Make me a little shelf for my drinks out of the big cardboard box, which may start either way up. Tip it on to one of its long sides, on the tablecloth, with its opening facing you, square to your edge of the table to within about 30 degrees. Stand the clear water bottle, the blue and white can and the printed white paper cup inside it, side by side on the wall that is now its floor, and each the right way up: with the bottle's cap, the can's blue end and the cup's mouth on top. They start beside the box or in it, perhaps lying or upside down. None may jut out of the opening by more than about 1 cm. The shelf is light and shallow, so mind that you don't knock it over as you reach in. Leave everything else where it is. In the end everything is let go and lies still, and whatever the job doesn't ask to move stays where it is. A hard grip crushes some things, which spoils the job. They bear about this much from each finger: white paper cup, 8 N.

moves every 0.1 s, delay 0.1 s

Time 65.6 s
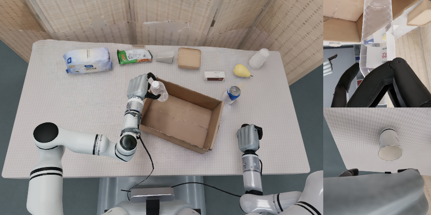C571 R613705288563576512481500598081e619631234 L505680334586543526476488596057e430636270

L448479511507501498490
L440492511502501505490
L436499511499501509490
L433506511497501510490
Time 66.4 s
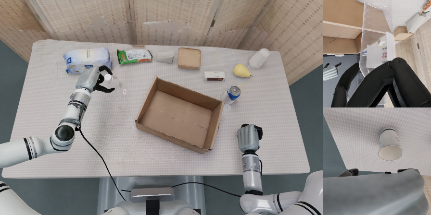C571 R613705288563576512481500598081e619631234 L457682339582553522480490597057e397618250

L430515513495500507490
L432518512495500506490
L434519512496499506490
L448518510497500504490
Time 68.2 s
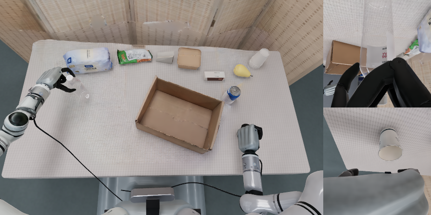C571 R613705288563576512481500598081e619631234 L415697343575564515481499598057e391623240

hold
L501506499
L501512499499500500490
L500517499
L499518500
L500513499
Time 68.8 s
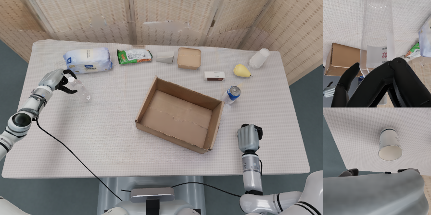C571 R613705288563576512481500598081e619631234 L415702343575564515481499598057e391626240

L500507499
L499502500
hold
hold
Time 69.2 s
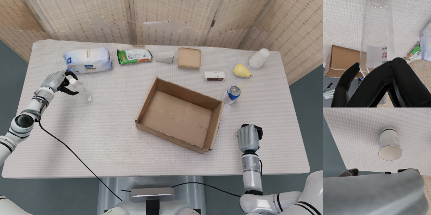C571 R613705288563576512481500598081e619631234 L416704343575564515481500598057e392629240

hold
R500500500500500500517 L499501500500500500525
R500500500500500500517 L500501500500500500525
R500500500500500500510 L500500500500500500517
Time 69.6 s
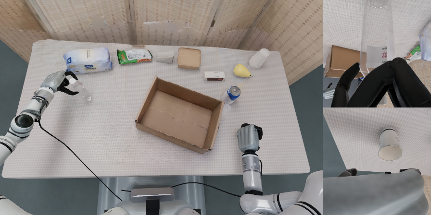C571 R613705288563576512481500598091e619631234 L415704344575564515481499598062e392630240

L500502498499500500505
L501502498
L501501499
hold
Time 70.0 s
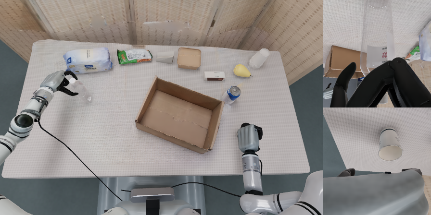C571 R613705288563576512481500598094e619631234 L415704343575564515481500598069e392629240

R497502499501500504500 L493494499
R494505498503500508500 L485487497
R487512495505501517500 L474480495
R481518492507501525500 L470477494
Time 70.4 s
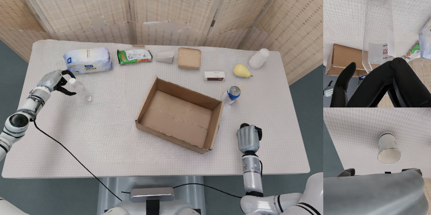C571 R611707287555582514482495598094e620631232 L412701342576564514481500598069e391627238

R477519490507502528500 L480483482498495500500
R477519489506502528500 L491489471496492499500
R476518490505503530500 L508500459493492499500
R477518488503504530500 L513504456492492499500
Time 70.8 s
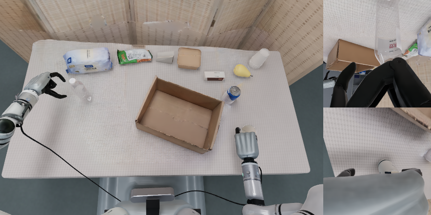C571 R602715283516597520492481598094e621635225 L407695334576563518474504596069e388616233

R476517488501504530500 L527512458493497497500
R476517488500504529500 L535516464494501496500
R477517487499504529500 L548524469495505494500
R476517486497503530500 L556529474496508493500
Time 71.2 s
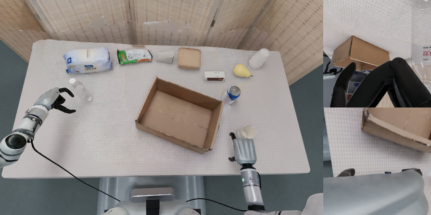C571 R592721278473594522508480598094e621639220 L419700319578561515472514595069e389609232

R477515486495503530500 L563532477497510492500
R477515486494503530500 L563532479497510492500
R478514485493502529500 L562532481498510493500
R478514484492501528500 L563532481498511493500
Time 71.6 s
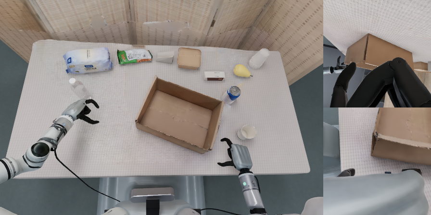C571 R582727273434573518520495598095e621641217 L444712311585552502486519597069e390622236

R482512487493500523500 L560532482499510493500
R485510489494499518500 L558532483499510493500
R490506493496498512500 L550527485499508494500
R494505495497498507500 L542522488499507495500
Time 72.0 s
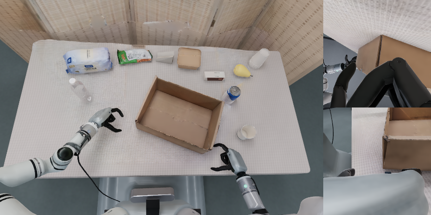C571 R575730267414550512520511597095e620643218 L468724305589543489502521598069e394639239

R497502498498499502500 L527515492499505496500
R499501499 L516510495500503498500
L505504499
L501502499
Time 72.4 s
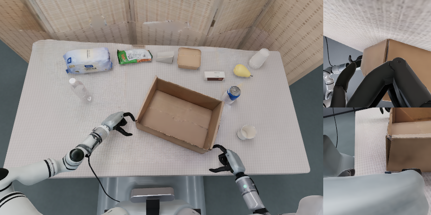C571 R573731266412547510519514597095e620644218 L478729303591539483509521597069e398648240

hold
hold
hold
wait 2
R494500502 L505501497500500500528
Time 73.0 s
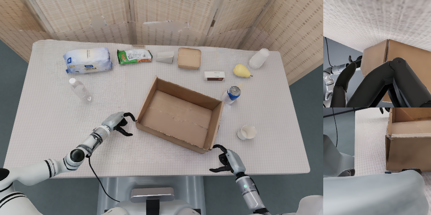C571 R574731266412547510519515597095e620643218 L478729303590539483509521597069e399649240

R489500504 L511500495500500500528
R486499505 L515499493499500499516
R487499505 L514499494499500499505
R491499503 L508500496
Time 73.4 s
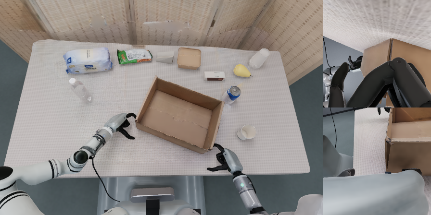C571 R570731268413548510519514597095e619644219 L482730301590539484508521597094e400649241

R494499502 L507499497
R495499501 L506499496
R495499501 L506499496
R495499501 L505499496
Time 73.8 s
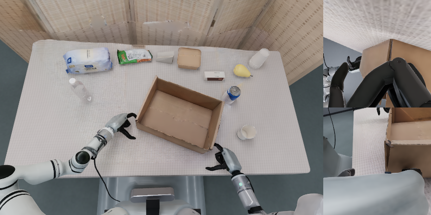C571 R569731268413548510519515597095e619644219 L482730301590540485507521597094e400650242

R495499501 L505499496
R495499501 L505499496
R495499500 L505499496
R496499500 L505499496
R496499500 L505499496
R496499500 L505499496
R496499500 L505499496
R496499500 L505499496
R496499500 L505499496
R496499500 L505499496
R495496501 L502496493
R495493502 L499493490
R490494507 L488494477
R485496512 L479497465
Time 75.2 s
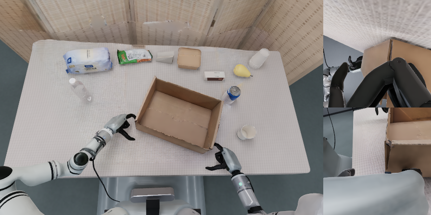C571 R569730269413548510520515597095e619644220 L481728299590540485507521597095e399649239

R480497515 L474500456
R479498516 L474499454
R480498515 L480499460
R481498513 L485499468
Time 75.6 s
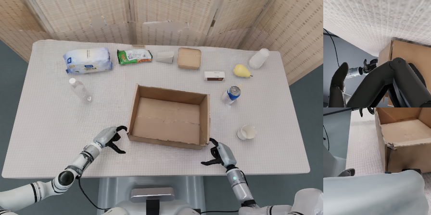C571 R563730275413549511520514597095e618645223 L471728283590540484508521597095e391647222

R486501507 L493501482
R490505502 L498505491
R496505499 L499503497
R498501499 L496501498
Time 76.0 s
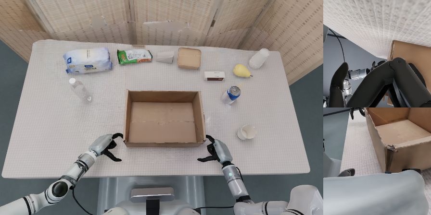C571 R561731278413548511520514597095e617647225 L468729276591539484508521597095e390647212

R503500498 L492501499
R508500498 L487501501
R513500498 L483501502
R517501499 L479502504
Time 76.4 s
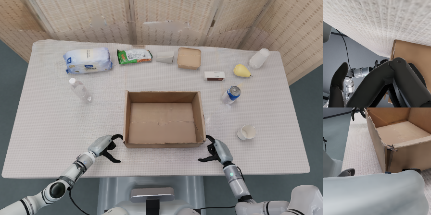C571 R561731277412546510518515597095e617646225 L467729275591537482510522597095e390647208

R512502499 L484503504
R506502499 L490503504
R503501499 L495501503
R503501499 L494501503
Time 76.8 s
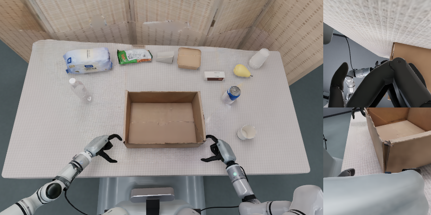C571 R564731278412547510518514597095e618645225 L463729275591538482510522597095e390647205

R503501499 L494501503
R503501499 L496501502
R502501500 L497501502
L498501501
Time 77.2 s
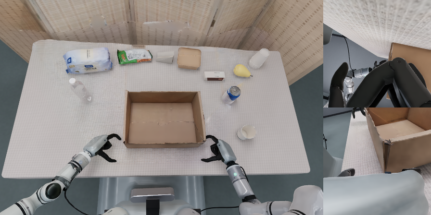C571 R565731277412547510518515597095e618645225 L462729276591539483509522597095e390647205

hold
hold
hold
R502496503497500503500 L500499510501501500500
R504492506493500506500 L499499520501501499500
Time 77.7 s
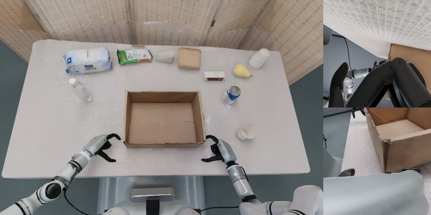C571 R565731277412546509519516597095e618643226 L462730276591539483509522597095e391648205

R508482515484499510500 L497498543504502498500
R509475521476498514500 L497499560505503497500
R510473528475497512500 L496498568506505496500
R506478526475496510500 L502494568505506492500
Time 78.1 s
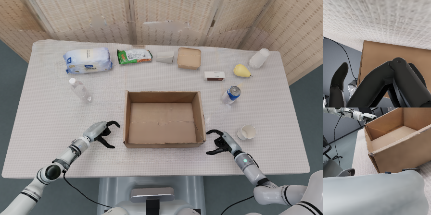C571 R568723285405531500514543589095e618626237 L459730294590540481514516598095e399660208

R502486536477499504500 L506493557505507492500
R502494546479502497500 L506494546504507493500
R496498552483503495500 L505496529502505495500
R498502534491500494500 L504496514501502497500
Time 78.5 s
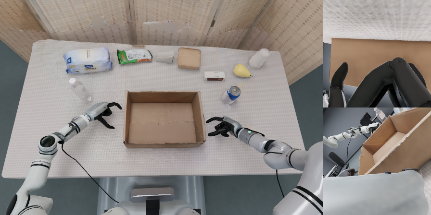C571 R568716302403522497514571569095e607610253 L459729315590535475524507597095e409669226

R496505530492499495500 L502499507501502499500
R498504525492502497500 L501500505
R492500532493497497500 L501498504
R492502536491500500500 L501499500
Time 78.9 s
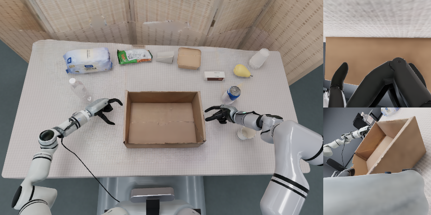C571 R567717317404526499521578559095e590610266 L459728318590534473527506596095e411668231

R491502527493496499500
R493502513495496499500
R497503503497498499500
R498501500
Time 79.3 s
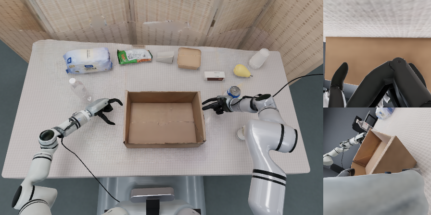C571 R564717327404527497521582553095e579618271 L459728318590534473527506596095e411668231

R499501498
hold
R499501499
R499501498
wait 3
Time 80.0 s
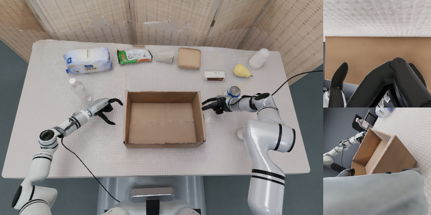C571 R564717327404527496521583552095e578618272 L460728318590534473527506596095e411669231

hold
R493500500 L507500500
R486499500 L514500500
R484498502 L517500499
R487498502 L515501499
R493499501 L510501499
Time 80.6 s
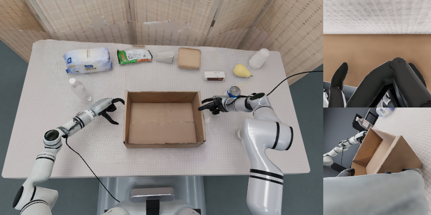C571 R559717326404527495521583552095e576616272 L464727319590534473527505596095e412669231

R495499501 L507501499
R495499501 L505501498
R496498501 L505500497
R496498501 L505500497
